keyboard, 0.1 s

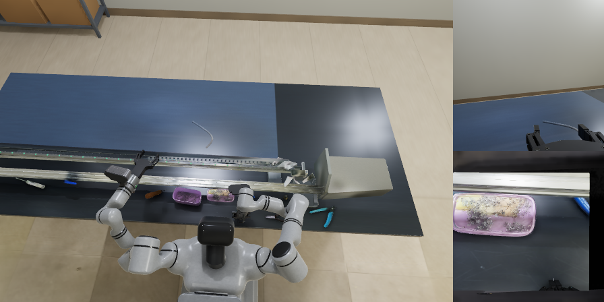R 77 1318 317, -1 100 0, 100 1 1, 1. L -345 1056 540, 28 27 92, 96 -2 -29, 66. Camera 1325, 0 88 47, 100 0 0

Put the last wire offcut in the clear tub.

R> d1 r3 x1
